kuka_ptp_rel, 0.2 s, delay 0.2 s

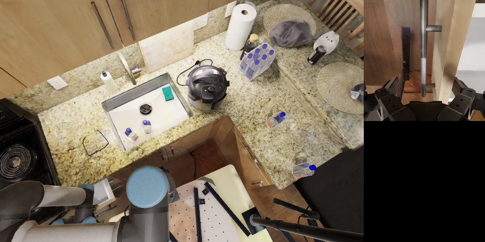R joints -111 2 97 -170 -99 -25, 53 389 121, 4 -35 -94, 100 8 1, 85. Camera -81 -73 1458, 33 -15 -93, -41 -91 0

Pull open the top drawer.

PTP_REL {A1 1.37, A2 0.00, A3 0.23, A4 -0.04, A5 0.45, A6 1.30}
GRIP(85.0)
